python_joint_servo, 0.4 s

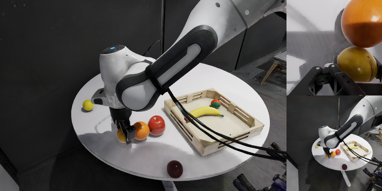R joints 11 58 24 -80 -27 132 -47, 625 351 33, -1 0 -100, -100 -1 1, 56. Camera 199 536 531, 69 -45 -56, -56 -82 -3
arm.servo_j([0.188, 1.007, 0.414, -1.405, -0.469, 2.305, -0.818])
arm.gripper.move(0.056)

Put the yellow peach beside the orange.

arm.servo_j([0.193, 1.035, 0.411, -1.378, -0.471, 2.311, -0.822])
arm.gripper.move(0.017)
